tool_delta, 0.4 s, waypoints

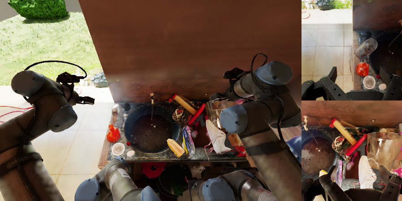R 363 499 428, -1 90 44, 100 -2 6, 88. L -360 491 411, -2 87 48, 100 2 0, 88. Camera 911, -1 75 66, 100 1 0

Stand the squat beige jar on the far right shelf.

R579615533515485470500
